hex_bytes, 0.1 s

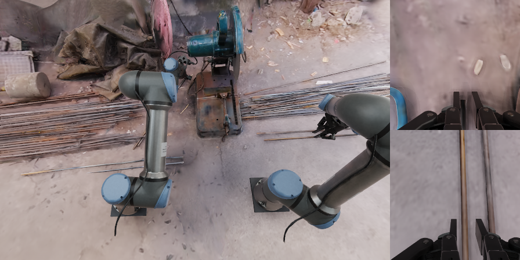R 666 1074 527, -40 92 -1, -2 0 100, 24. L -57 1181 1009, 24 87 44, 88 0 -47, 16. Camera 1200, 0 89 46, 100 -1 0

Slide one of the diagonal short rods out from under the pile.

800800800800800800B987C18017DC800800800D32
